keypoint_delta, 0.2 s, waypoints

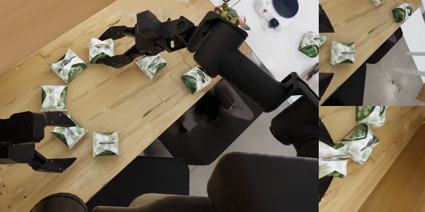R 53 791 308, -75 65 -6, -9 0 100, 56. L -20 684 41, 67 74 4, 7 0 -100, 70. Camera 841, 26 95 19, 96 -27 0

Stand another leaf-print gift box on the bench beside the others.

R499515499501501503501502493 L500500500501500495500500504
